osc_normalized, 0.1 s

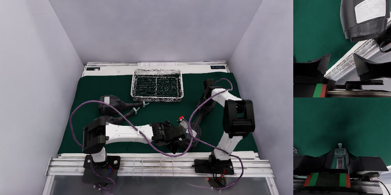R 335 -292 17, 19 -12 -97, -50 -86 1, 40. L 106 -63 95, 37 -33 -87, -70 -72 -2, 86. Camera -172 13 964, 54 6 -84, 5 -100 -4

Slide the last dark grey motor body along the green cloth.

[-0.005, -0.018, 0.000, -0.005, 0.001, -0.026, 1.00, -0.022, -0.035, -0.014, -0.007, -0.013, 0.008, -1.00]
